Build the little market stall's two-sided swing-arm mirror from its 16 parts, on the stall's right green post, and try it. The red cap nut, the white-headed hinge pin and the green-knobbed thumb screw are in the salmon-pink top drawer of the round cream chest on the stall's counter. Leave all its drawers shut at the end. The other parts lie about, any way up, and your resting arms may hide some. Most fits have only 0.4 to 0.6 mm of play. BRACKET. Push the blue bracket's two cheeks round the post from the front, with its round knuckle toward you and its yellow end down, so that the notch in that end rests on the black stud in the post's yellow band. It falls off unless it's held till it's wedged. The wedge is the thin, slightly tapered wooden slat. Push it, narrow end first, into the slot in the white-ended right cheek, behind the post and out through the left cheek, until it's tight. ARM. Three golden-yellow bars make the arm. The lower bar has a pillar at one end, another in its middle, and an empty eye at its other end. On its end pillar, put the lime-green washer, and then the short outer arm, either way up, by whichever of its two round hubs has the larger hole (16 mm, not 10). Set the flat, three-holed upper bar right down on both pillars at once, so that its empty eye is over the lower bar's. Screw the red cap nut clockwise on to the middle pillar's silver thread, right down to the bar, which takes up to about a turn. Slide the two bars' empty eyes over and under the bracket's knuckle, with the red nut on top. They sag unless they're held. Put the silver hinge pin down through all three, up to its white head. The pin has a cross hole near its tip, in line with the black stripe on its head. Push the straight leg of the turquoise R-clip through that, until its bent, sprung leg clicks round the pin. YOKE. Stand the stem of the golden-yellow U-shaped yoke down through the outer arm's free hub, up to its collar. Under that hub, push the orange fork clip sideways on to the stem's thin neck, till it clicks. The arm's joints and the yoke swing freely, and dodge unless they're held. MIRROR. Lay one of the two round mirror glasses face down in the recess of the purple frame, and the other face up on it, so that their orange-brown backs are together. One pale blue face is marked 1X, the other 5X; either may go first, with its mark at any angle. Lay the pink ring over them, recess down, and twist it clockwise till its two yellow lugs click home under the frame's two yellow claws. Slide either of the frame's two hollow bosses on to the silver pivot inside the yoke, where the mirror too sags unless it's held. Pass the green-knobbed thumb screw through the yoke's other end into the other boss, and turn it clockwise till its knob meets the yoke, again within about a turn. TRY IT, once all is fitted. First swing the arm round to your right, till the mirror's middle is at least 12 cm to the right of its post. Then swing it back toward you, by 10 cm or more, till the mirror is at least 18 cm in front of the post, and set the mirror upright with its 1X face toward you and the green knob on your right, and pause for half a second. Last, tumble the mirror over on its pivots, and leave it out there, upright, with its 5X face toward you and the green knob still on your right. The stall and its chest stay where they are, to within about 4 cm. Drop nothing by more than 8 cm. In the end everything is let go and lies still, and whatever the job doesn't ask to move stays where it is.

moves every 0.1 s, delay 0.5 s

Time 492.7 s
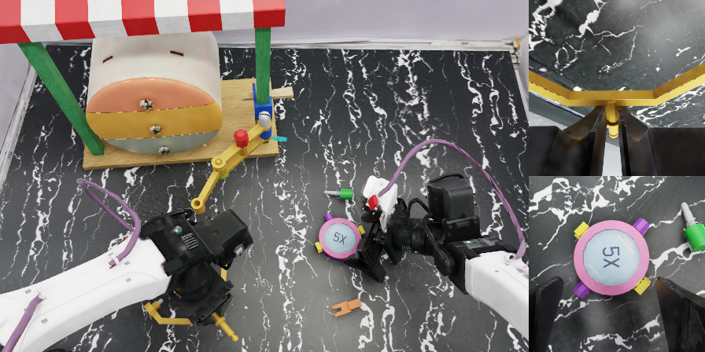C564 R542702321423554533542504591089 L481696286498600499571502571011

R501503495
R501503497
R501502499
hold
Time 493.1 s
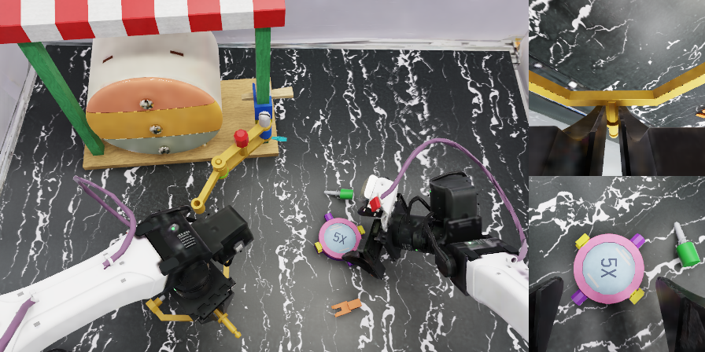C564 R541699322420550533538499592089 L482694287500600501571500571011

hold
hold
hold
hold
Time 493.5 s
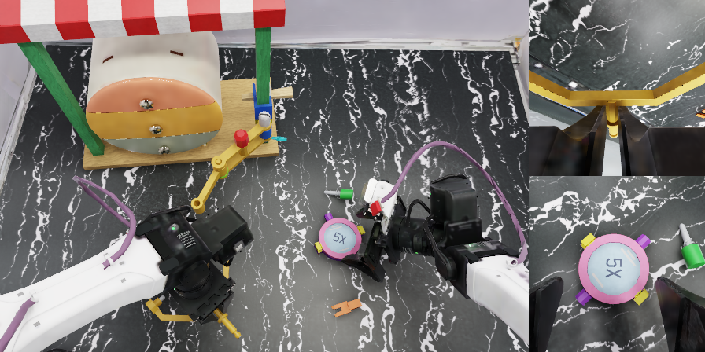C564 R541699321419549532537500593089 L482694287499600501571500571011

R498506502
R496510503499502499500
R495513505
R496512505498503499500
R498510506499503499500
R498509507499503499500
R497510506499503499500
R497512506499503499500
R497512506499504499500
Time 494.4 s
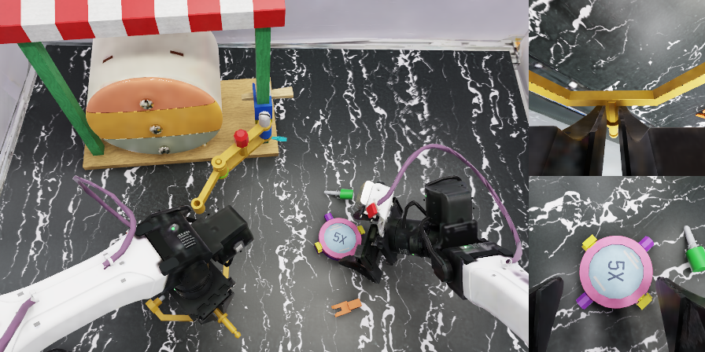C564 R539701321419550532536500593089 L482694287499600501571500571011

R498509506499503499500
R499506506499503499500
R500504505
R501503505
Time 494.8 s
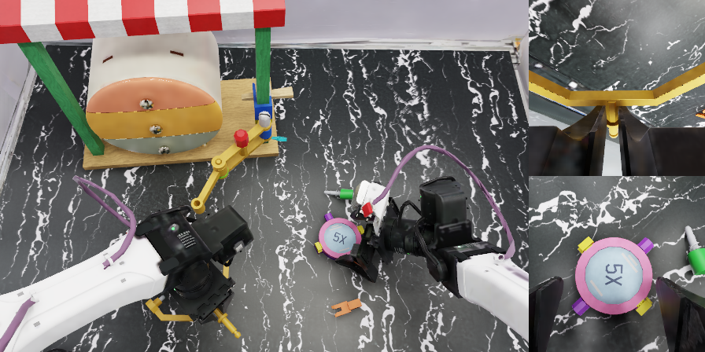C564 R538703322419550532537500593089 L482694287499600501571500571011

R501503504
R501504503
R501503503
R500501503
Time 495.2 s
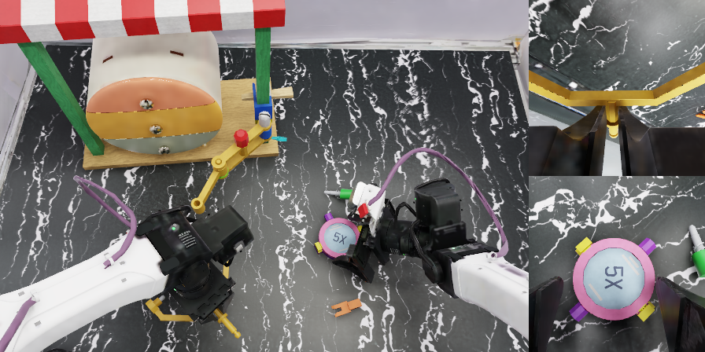C564 R538705322420550533538500593089 L482694287499600501571500571011

R500500502
R499499502
R499498502
R499498501
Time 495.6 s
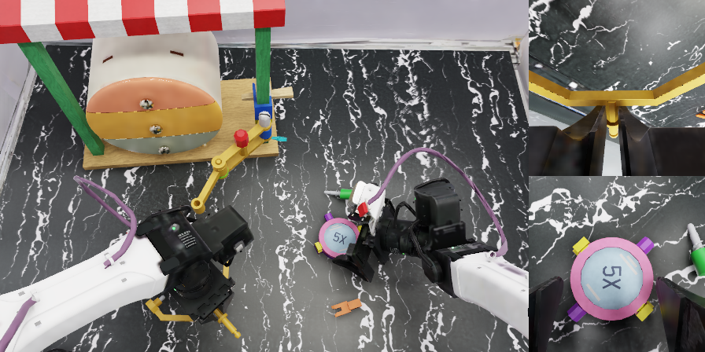C564 R538706323420551533539501592089 L482694287499600501571500571011

hold
hold
hold
R500498501
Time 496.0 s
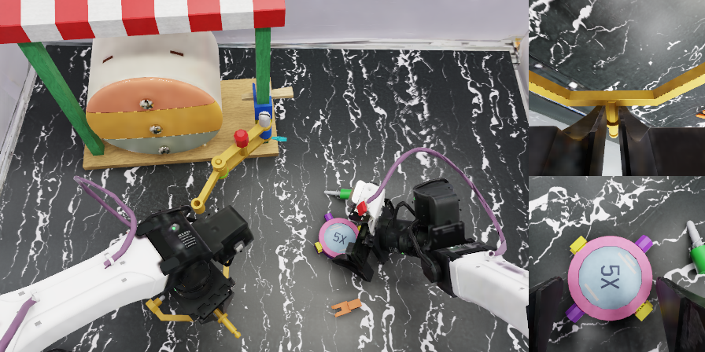C564 R538706323421551534540501592089 L482694287499600501571500571011

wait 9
R499502500
R498505500
R497507501
R496509501
R495510502
R495510502
R495510502
R496510502
R497508502
R499506501
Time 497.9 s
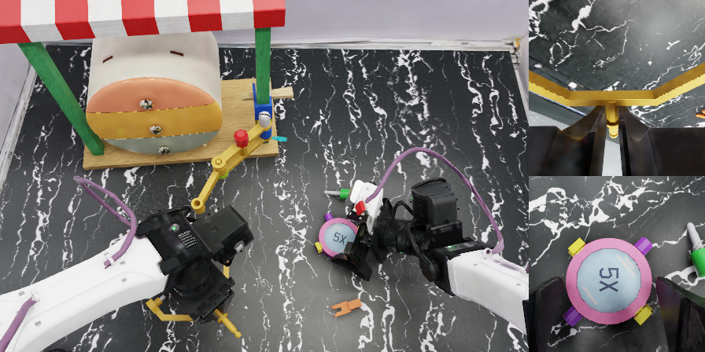C564 R537707323421551533539501592089 L482694287499600501571500571011

R500505500
R500505499
R500505499
R500505499
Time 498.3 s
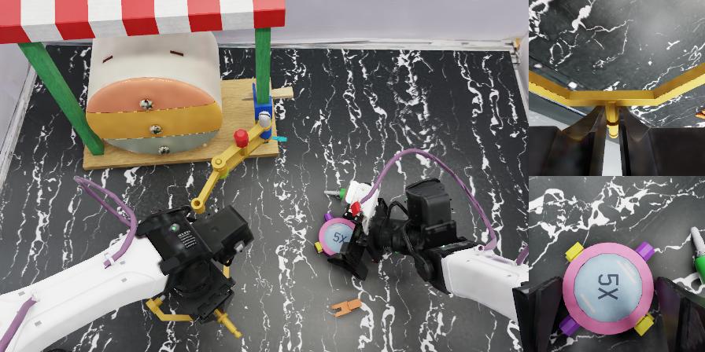C564 R536709324420551533538500592089 L482694287499600501571500571011

R500505498
R500505498
R501504497
R501503497
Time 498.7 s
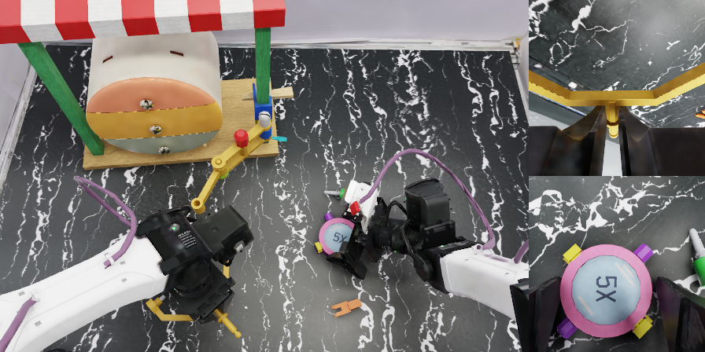C564 R536709325420550534539500592089 L482694287499600501571500571011

R501503497
R501501498
hold
hold
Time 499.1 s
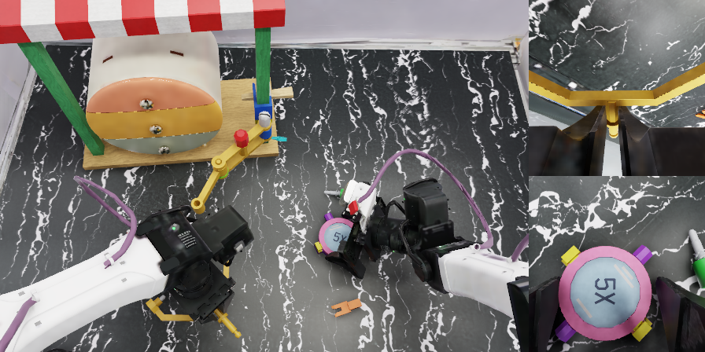C564 R535709325421550534539500592089 L482694287499600501571500571011

R500500499500500501460
R500500499500500501460
R500500499500500501460
R500500499500499501460
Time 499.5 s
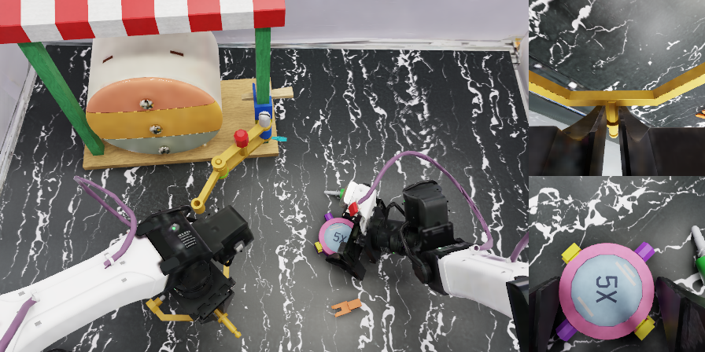C564 R536710325421551534540500592089 L482694287499600501571500571011

R500500499500499500460
hold
hold
hold
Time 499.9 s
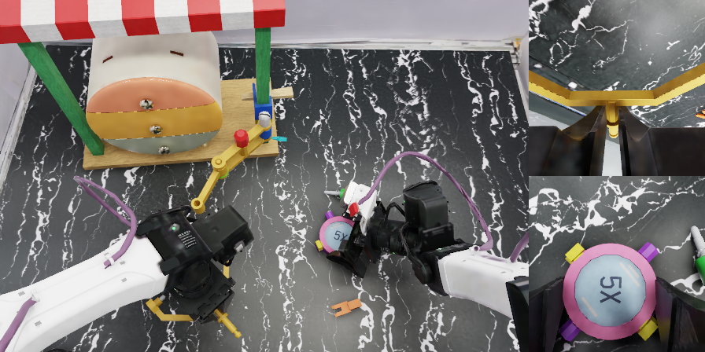C564 R536710325421550535540500592079 L482694287499600501571500571011

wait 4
R500488499 L525497503512504493490
R500476499 L550494505525509486490
R501466499493503500490 L573491507536511479490
R501456503489506501490 L584488512541510473490
R500459507479511501490 L585486519542505469490
R501470503467515500490 L588484524542502466490
R504483497457518499490 L591481525541500463490
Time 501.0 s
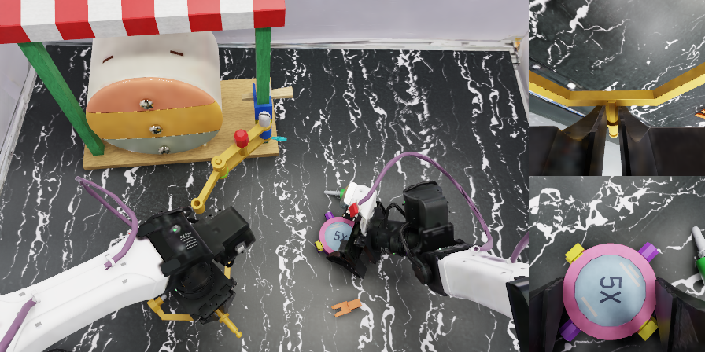C564 R536710323421551533539501592079 L486694287502600507574494567011

R506491492451521499490 L594479524540498460490
R507496489448523497490 L582477523533496463490
R507495487448524496490 L569472520527496465491
R506491489449524495490 L551467518521496470491
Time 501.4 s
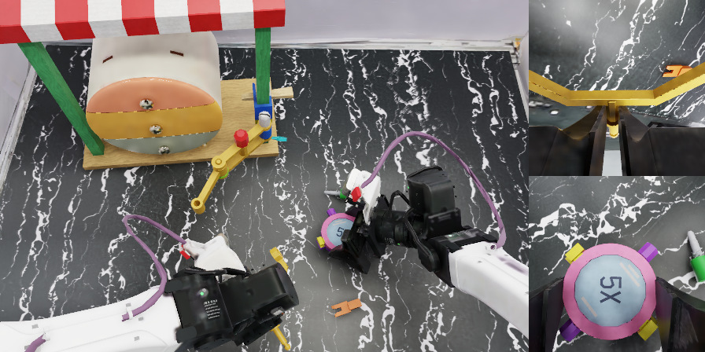C564 R535699324422555529543514589079 L510693285529588539577455545011

R506488489450524494490 L539468514517496474491
R506488489450525493490 L529474509514497479490
R506488488450525492490 L525480506512498483490
R506487487450526491490 L522483505510499485490
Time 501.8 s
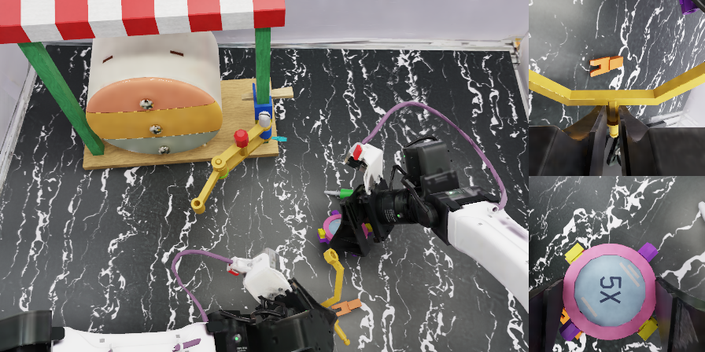C564 R536698323427566515558549565079 L533695287551562559561425526011

R506486487450526489490 L521483504509499485490
R506485487450526489490 L521482503508499485490
R505484486449525488490 L522480502508499485490
R504486487461519491490 L523479502508499484490
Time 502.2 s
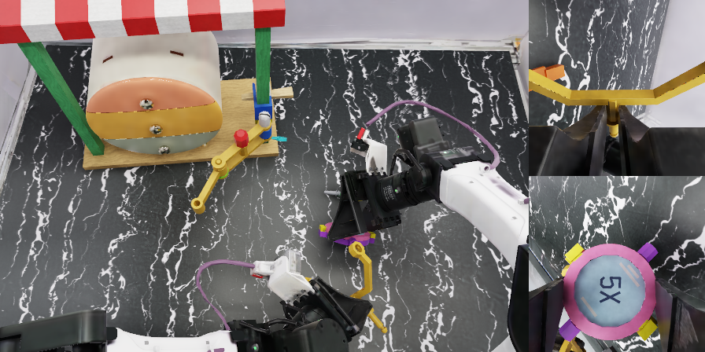C564 R537696322431572498569568525079 L543690290560544567545412518011

R503486489474513493490 L524476502508499483490
R502486491485507496490 L526472503508498482490
R501487495491505497490 L526469503508499482490
R501488498494504498490 L525468502507499482490
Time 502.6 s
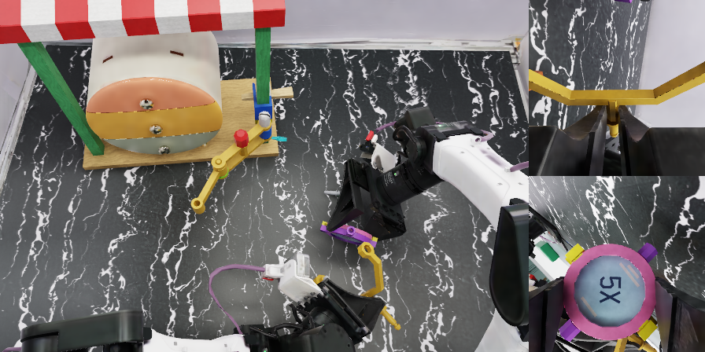C564 R538695321434572481575563480079 L547691291562536570538409513011

R501489499495503498490 L523470502506499483490
R501491499496502499490 L522472501506499483490
R501493499497501499490 L522473500506499484490
R501497498 L521474500506499484490
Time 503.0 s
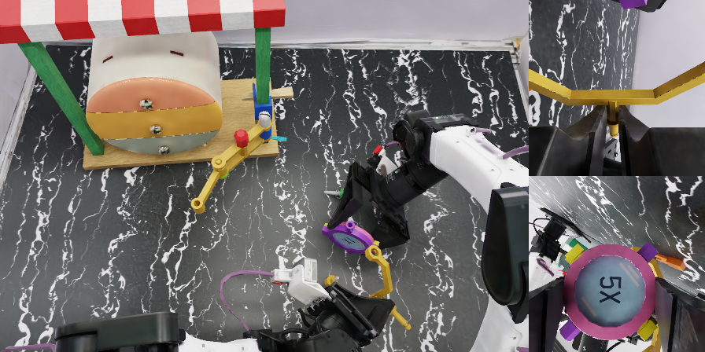C564 R539695318435571474575555463079 L552692291564528572531405510011

R501499498 L520474500505499484490
L520474500505499484490
L519474500505499484490
L518478499505499485490
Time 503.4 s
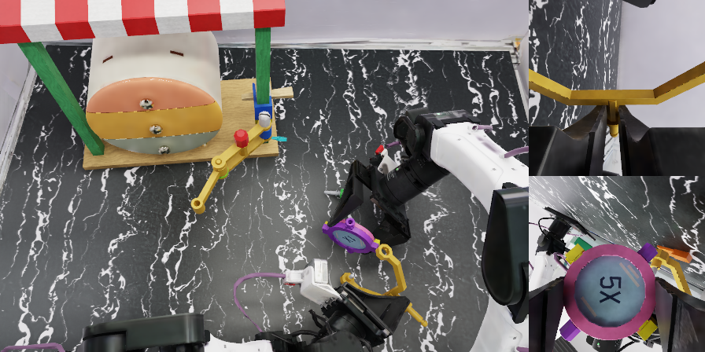C564 R539692318435571472574553459079 L558691292565520573522403507011

L516481498505500486490
L515484499505500486490
L514485498504500486490
L511489498504500488490
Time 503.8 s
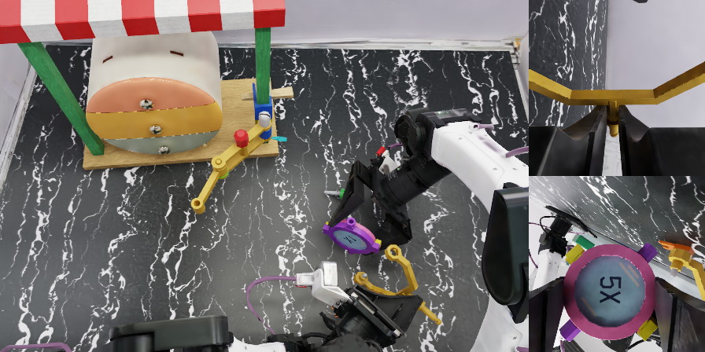C564 R539692318435570471574552458079 L563690292566513574514401504011

L508493497503500490490
L505489497503500491490
L504485497502501492490
L503483497502501492490
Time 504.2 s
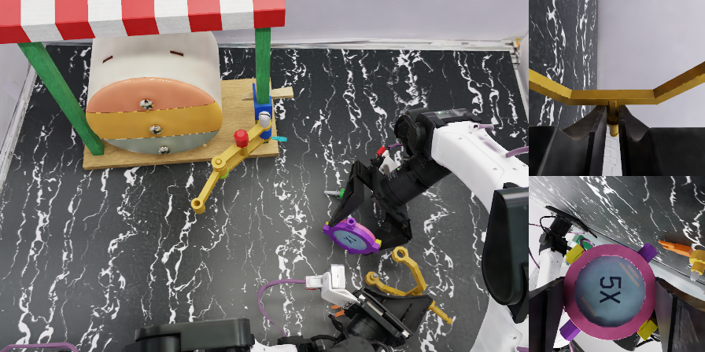C564 R539692318435570471574552458079 L567692293566507575508400502011

L503483497502501493490
L504483497502501493490
L504484497502501494490
L503486497502501494490
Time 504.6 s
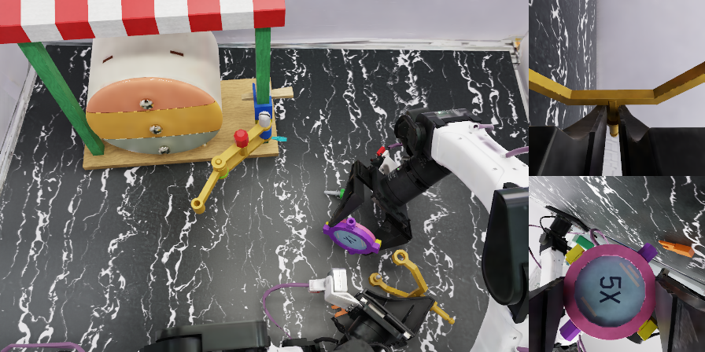C564 R539692318435570471574552458079 L568694293565504576505400501011

L503489497501501496490
L501494498
L501498499
hold
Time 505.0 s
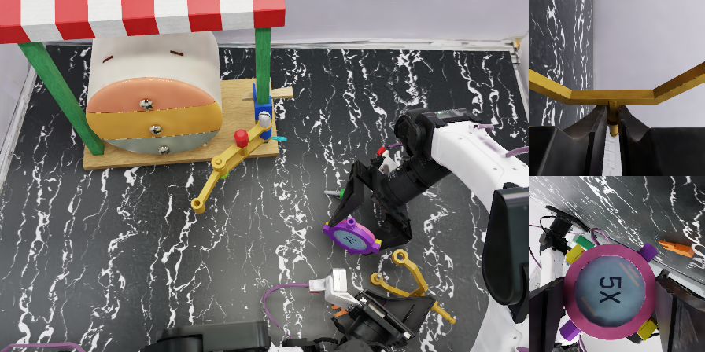C564 R539692318435570471574552458079 L568693293565503576503400501011

hold
hold
R507501495 L500503500
R513502489 L500506500
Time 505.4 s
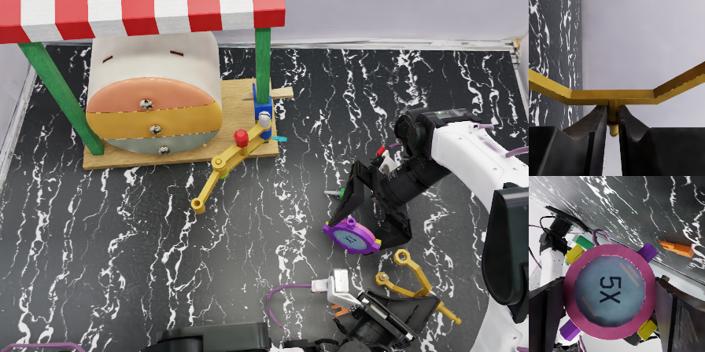C564 R539692318435570472574552458079 L568690292566499575499400500011

R519503485 L499508500
R520501483 L499510501
R514497488 L499509501
R511496489 L499506501
R509497489 L499504501
R508497489 L499503501
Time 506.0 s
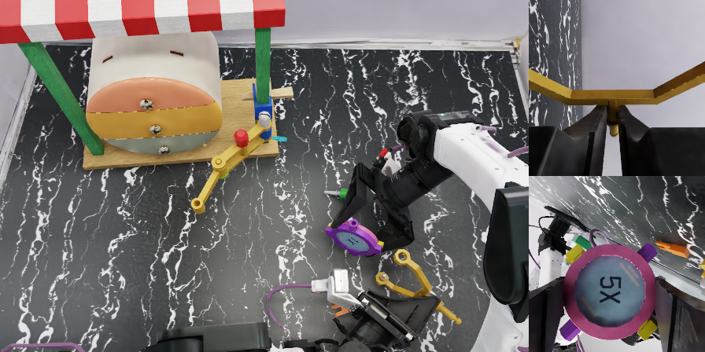C564 R542694316435570471574551456079 L568691292566499575499400500011

R508497489 L499505501
R508497490 L500506501
R507496490 L500506501
R507496490 L500504501
